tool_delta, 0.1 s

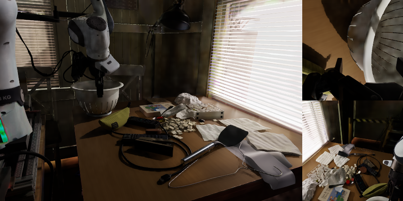R -237 225 947, -14 82 55, -20 -57 80, 88. Camera 383, 0 28 96, 100 -2 0

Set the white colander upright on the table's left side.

R508509434499501501500
